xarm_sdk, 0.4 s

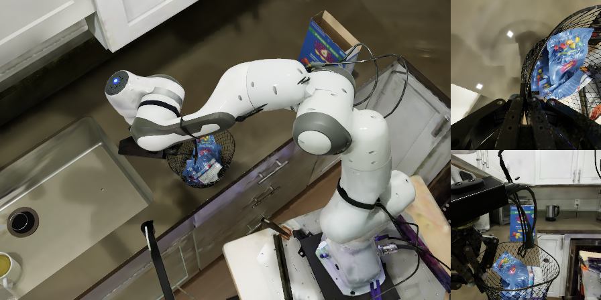R 372 392 133, -18 -27 -95, -54 -78 33, 3. Camera -312 486 1575, 40 -15 -90, -34 -94 0
arm.set_servo_cartesian([371.5, 392.3, 132.7, 160.9, -0.3, -34.6])
arm.set_gripper_position(32)

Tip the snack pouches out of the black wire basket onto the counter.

arm.set_servo_cartesian([371.8, 393.5, 130.8, 160.8, -0.2, -34.7])
arm.set_gripper_position(5)
